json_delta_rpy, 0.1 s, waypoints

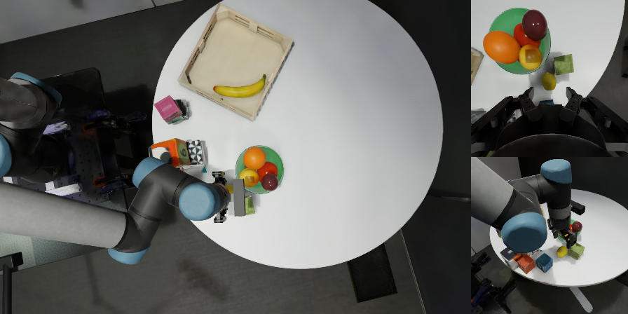R 522 -233 114, 14 -3 -99, -18 -98 0, 72. Camera 562 -201 990, 2 8 -100, 97 -22 0

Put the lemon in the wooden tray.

{"arm": {"position": {"x": 3.5, "y": 1.8, "z": -26.2}, "rotation": {"roll": 0.5, "pitch": 0.5, "yaw": 0.5}}}
